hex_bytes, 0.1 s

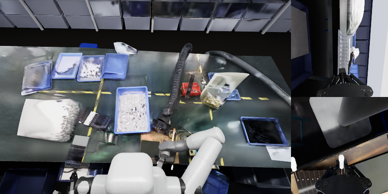R 109 1204 53, -14 97 -22, -94 -6 34, 10. L -552 1214 -14, -24 26 94, -6 -96 25, 0. Camera 1234, 0 88 47, 100 0 0

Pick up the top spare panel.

83B77D80982A80B73BFFF8047FD7FA800800800FFF
